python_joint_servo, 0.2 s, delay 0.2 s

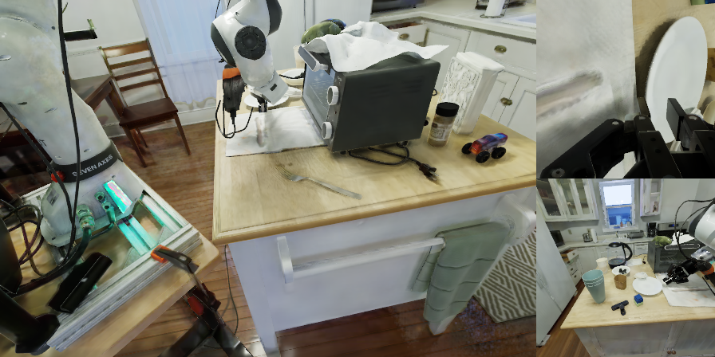R joints -25 20 15 -136 99 148 -57, 544 3 49, 52 51 -68, 49 47 73, 22. Camera -43 -640 396, 51 59 -62, 69 -71 -11
arm.servo_j([-0.431, 0.353, 0.269, -2.381, 1.728, 2.581, -0.988])
arm.gripper.move(0.022)

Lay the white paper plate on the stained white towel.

arm.servo_j([-0.402, 0.443, 0.276, -2.301, 1.764, 2.612, -1.015])
